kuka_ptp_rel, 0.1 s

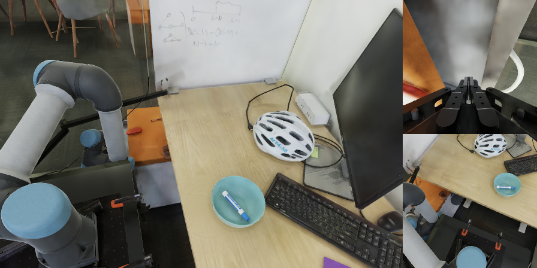R joints -116 -11 108 -229 -94 151, 600 -158 -251, 58 -35 -74, 9 93 -37, 1. Camera -326 -231 740, 62 -28 -73, -32 -94 8

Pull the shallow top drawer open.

PTP_REL {A1 0.45, A2 0.06, A3 0.14, A4 -0.32, A5 0.19, A6 0.72}
GRIP(0.0)
